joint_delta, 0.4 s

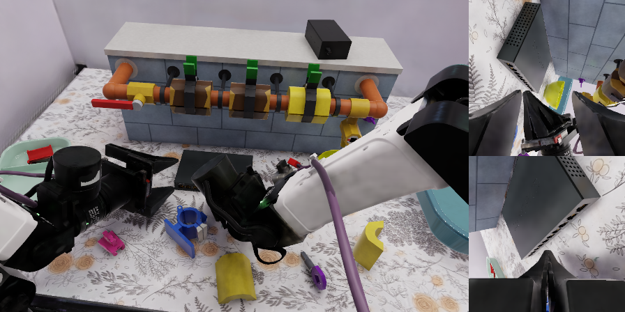R joints 63 111 52 14 40 102, 284 64 34, 82 18 -55, -42 -46 -78, 0. L joints -25 74 2 53 -5 -92, 275 156 79, 89 -31 -34, 33 -11 94, 61. Camera -113 2 519, 72 5 -69, 11 -99 4

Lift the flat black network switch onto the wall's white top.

R501500504494499500500 L502505500495504501501
